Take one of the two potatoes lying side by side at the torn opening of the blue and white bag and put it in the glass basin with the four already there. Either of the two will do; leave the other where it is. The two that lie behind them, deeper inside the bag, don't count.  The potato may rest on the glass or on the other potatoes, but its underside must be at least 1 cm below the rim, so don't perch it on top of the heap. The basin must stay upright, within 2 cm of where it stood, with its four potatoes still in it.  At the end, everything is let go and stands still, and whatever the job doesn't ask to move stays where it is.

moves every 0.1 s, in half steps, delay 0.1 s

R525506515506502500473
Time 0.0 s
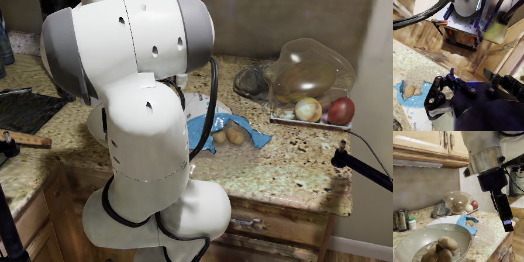C536 R459671465512596475404505473088e476557375

R551510532511502500473
R566514539516504499475
R582518544520502498484
R586522546523502498494
R587522547526502498500
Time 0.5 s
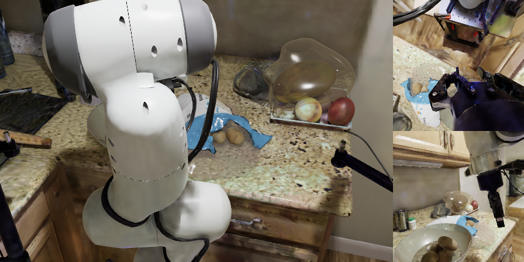C536 R469673473511598483403507477061e477557375

R567516531518502499500
R567516531520502498500
R571516538524502497500
R582518544530502497500
R567516531523500498500
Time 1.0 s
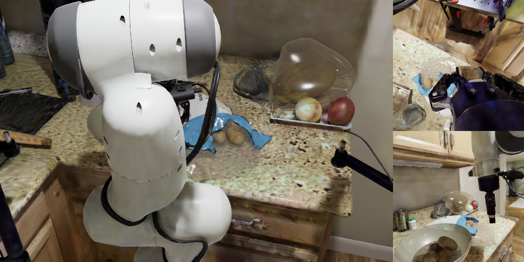C536 R481676481511599497402510482061e478557376

R568516530523502498500
R571518535527502497500
R580520543530502497500
R564518531523500498500
R565522532524502497500
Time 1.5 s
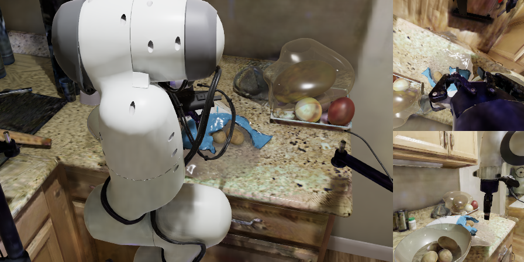C536 R494679488511599512402513487061e479557377

R569522540526502495500
R577526546528504495500
R562522532521502497500
R564524534521502497500
R568526541524502497500
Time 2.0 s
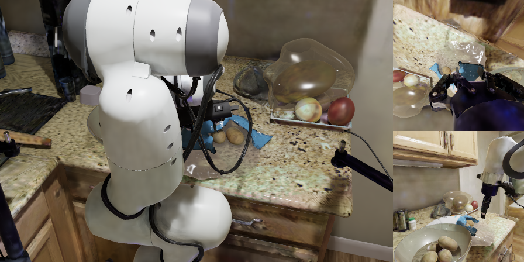C536 R505682496513595527401515493061e481558383

R576528547527502497500
R561526534520502498500
R561532536519502496500
R562532544520502498500
R566534551521502497500
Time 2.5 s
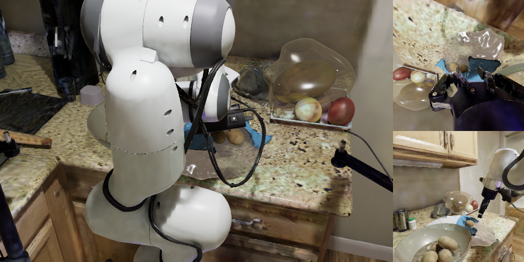C536 R516687503514590540401517498061e484559393

R559530543517500498500
R549532542513500496500
R539530540509498498500
R532528538507500499500
R528524534507500499500
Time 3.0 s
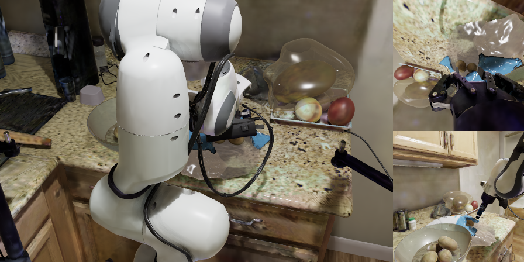C536 R524693509516587547402518501061e488563404

R523520531507500499500
R516516526506498500500
R516514523
R516512520504498499500
R516510520506498497500
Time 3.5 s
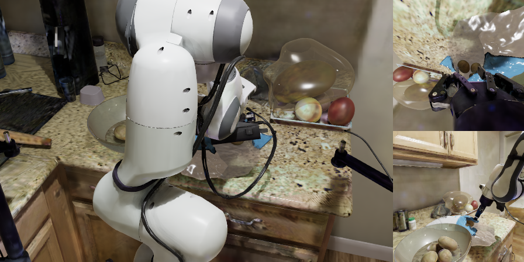C536 R527696513516586548401517502061e493565409

R515510519506498497500
R511508515
R509504510
R508500509
R508498506
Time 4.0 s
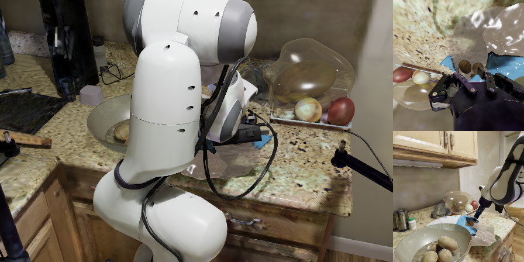C536 R528698515516585549401517503061e495567412

R507496505
R507496505
R506498503
hold
hold
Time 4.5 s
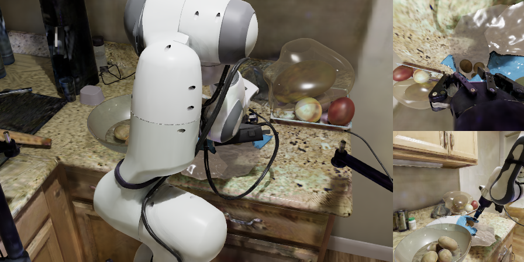C536 R529698515516585550402518502061e495567412

hold
hold
hold
R504518513500498500500
R509536524
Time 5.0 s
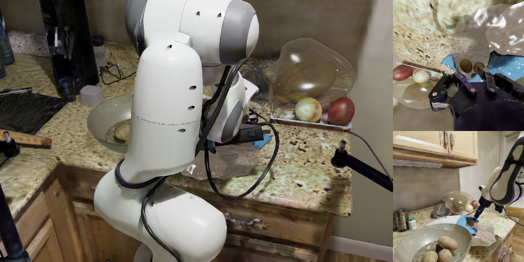C536 R529698516516585551402518501061e496568413

R511552533500496500500
R514560539
R515560537
R516554535
R513544529
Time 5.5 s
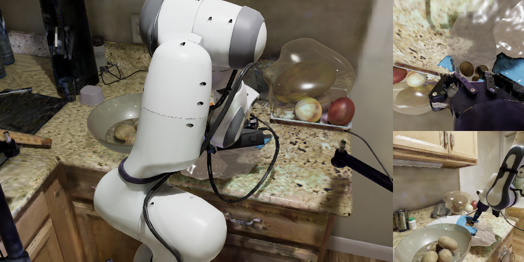C536 R531707521514585551401517500061e501573420

R510538526
R508528520
R506522516
R505514512
R504506507
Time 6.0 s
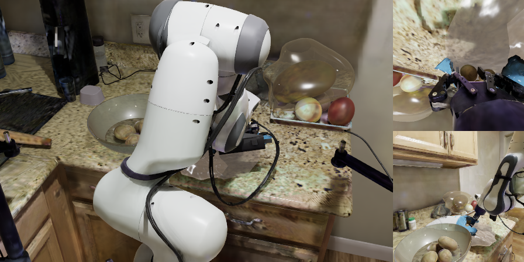C536 R532712524514585551401517500061e503578425

R503502503497498497460
R503500500497498497460
R503500500499500499460
R501500499499500499460
R501500499499500499460
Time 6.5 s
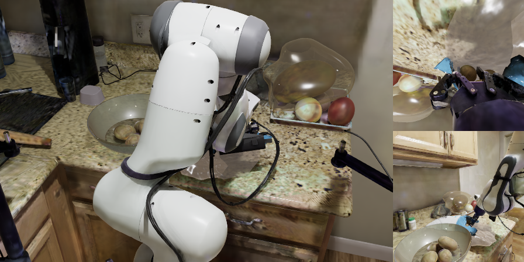C536 R532712525514585551402517499054e503578426

R501500499499500499460
hold
hold
hold
hold
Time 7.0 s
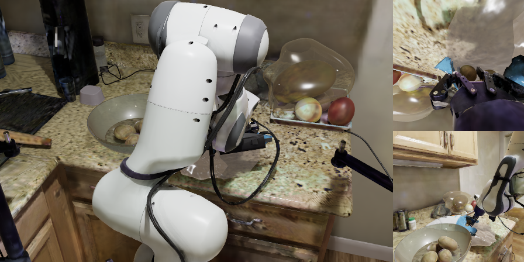C536 R532712525515585551402518499054e503578426

R504494480
R507488466
R511472447
R511456427
R499422422
R485394424
R461370443
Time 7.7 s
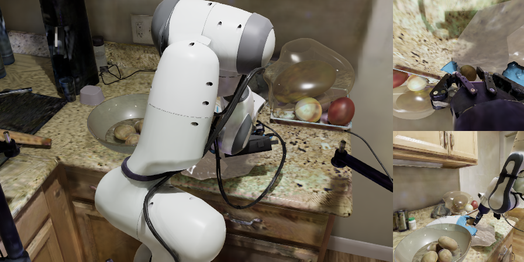C536 R535707517515584551402518499054e502573418

R442358458
R427362477
R421370491
R447414487496502496490
R470452482496502496490
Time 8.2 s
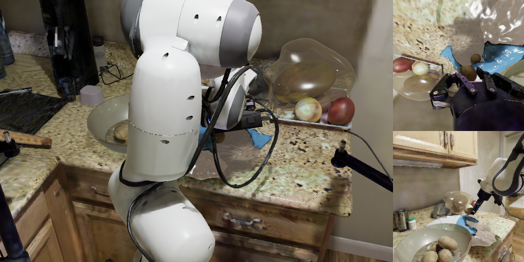C536 R523683518513584553401516499054e493563402

R491482478496500496490
R505496479
R509500483
R505498487
R500494492
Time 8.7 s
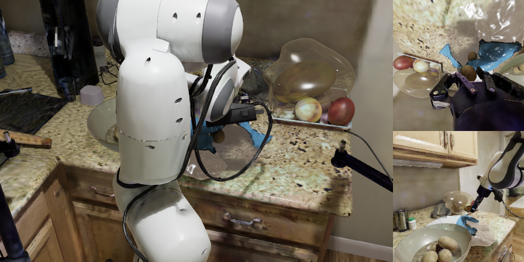C536 R522682515514585551401517499054e487561399

R497492497
R497492497
R499496499
hold
hold
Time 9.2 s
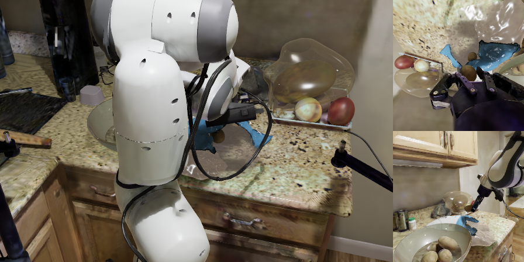C536 R522681515515585551402518499054e485560398

hold
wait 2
R472494502496498501490
R442488502490494501490
R423482505489492502490
R408472509487492501490
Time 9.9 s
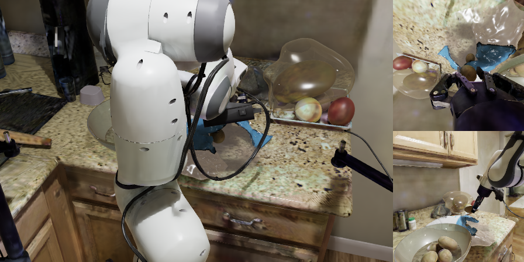C536 R517681514513587548402517495054e482560397

R402468509484490501490
R401468507483490502490
R425472507487492501490
R425474507487490501490
R420478508483490502490
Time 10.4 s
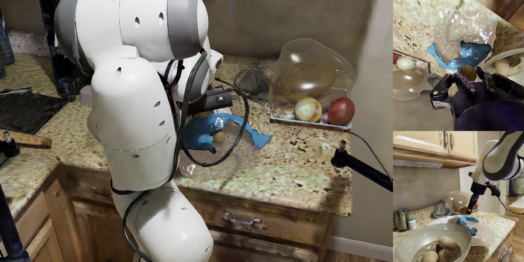C536 R500678514510592539402516486054e473559394

R408478509480488502490
R424478513486490502490
R422478512484488504490
R419480512481486504490
R408482512479484503490
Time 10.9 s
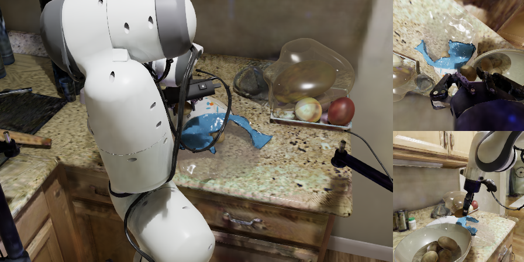C536 R486675513506596527404513476054e470559392

R423484517484488504490
R417488519484488504490
R413494518483488505490
R400496519480486508490
R416496521484488509490
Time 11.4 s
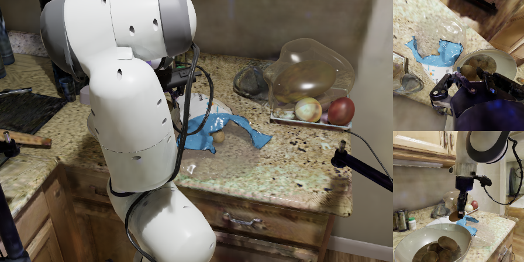C536 R471674512506599516406511467054e471560394

R414502522484488509490
R411508522484488509490
R400514522481488509490
R414514522485492511490
R417528522488494511490
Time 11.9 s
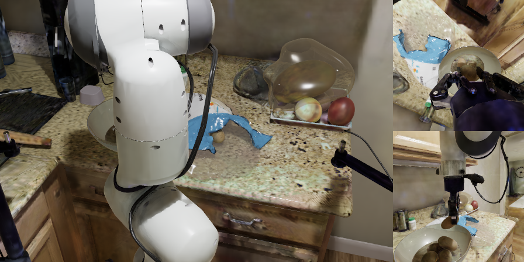C536 R456675512505600506409506458054e478561401

R420542519490494509490
R417552517488494508490
R426570514491496508490
R440584515494498508490
R457578515495500507490
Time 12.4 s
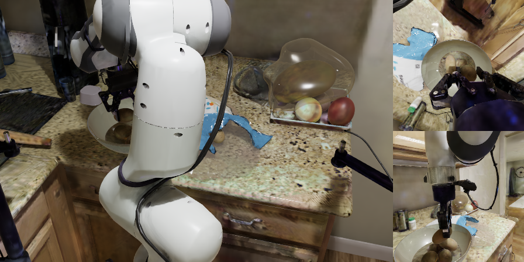C536 R444683512503600500411503455054e485566412

R467582517498502507490
R471584519501502507490
R474582519504502507490
R477580516504502507490
R480570513504500504490
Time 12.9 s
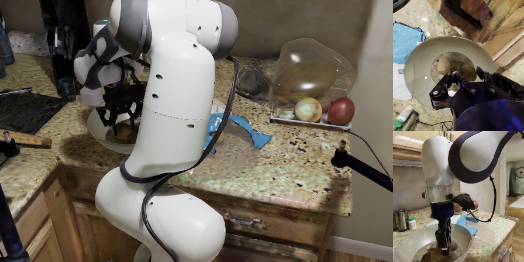C536 R442696512502600498411501455054e489571420

R480560511
R481542509
R484530509
R488522511503502503514
R488520511504502504509
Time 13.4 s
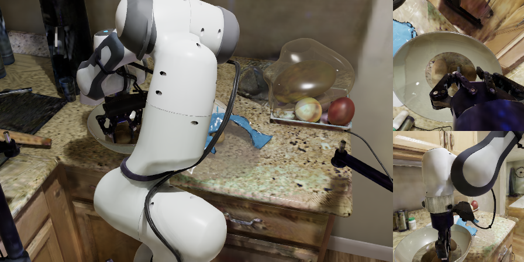C536 R441701511502600498411501455054e490573424

R490518512504502504509
R488518511
R490518507
R491514502
R496508501
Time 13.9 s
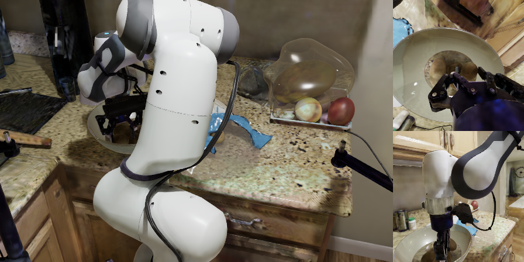C536 R440703513500600500410500456063e490574425

hold
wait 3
R501480501
R503462503
R504436504
R504416502
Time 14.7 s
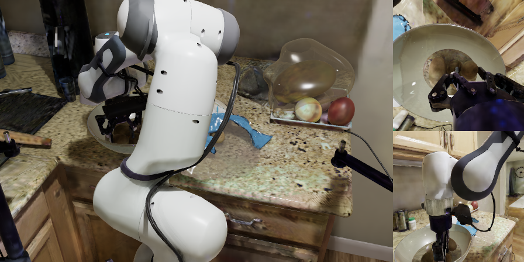C536 R439701515499600502410500456063e490573424

R509394495
R512380489494496497500
R513374488494496497525
R512374486494496497525
R511410482493496498523
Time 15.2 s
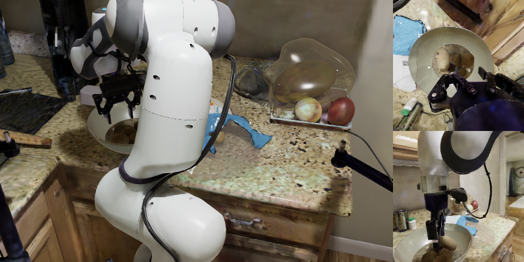C536 R440682518500600503410501457074e487569417

R508446479493494498514
R505476476492494500505
R504492478491496502500
R502494479491496502500
R502494479491496502500
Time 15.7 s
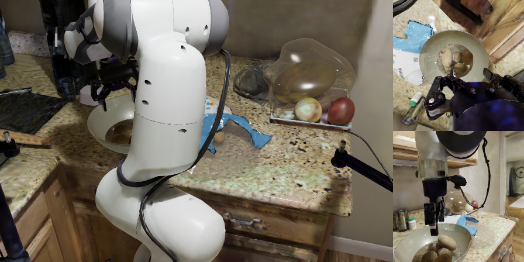C536 R440676517501600502410502457088e484566413

R501494483494496503500
R500492489
R500494494
R502496496
hold
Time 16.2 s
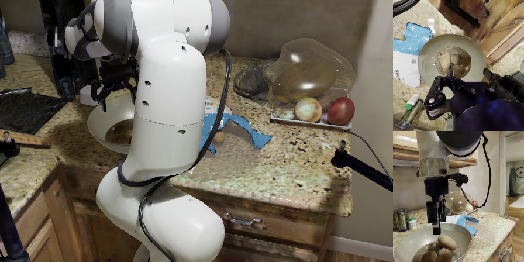C536 R440675515499600499411499455088e484566412

hold
hold
R501504499
hold
hold
hold
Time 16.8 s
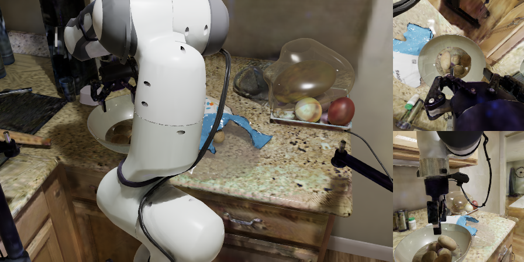C536 R441675515500600499411499455088e484565412

hold
hold
hold
hold
hold
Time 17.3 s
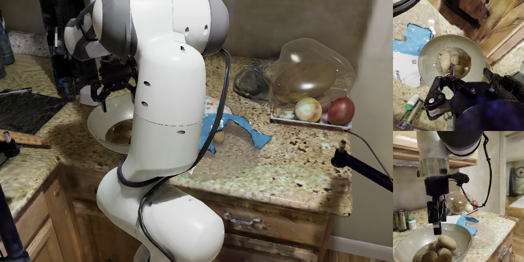C536 R441675515500600499411499455088e484565412

hold
hold
hold
hold
hold
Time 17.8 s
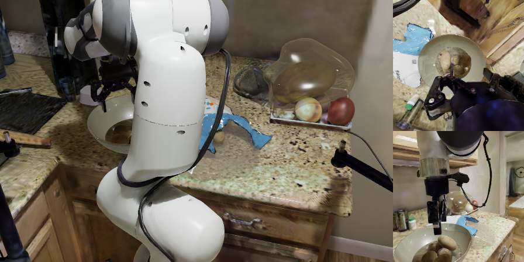C536 R441675515500600499411500455088e484565412

hold
hold
hold
hold
hold
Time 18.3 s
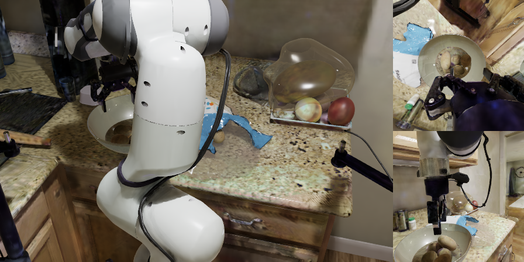C536 R440675515500600499411500455088e484565412

done
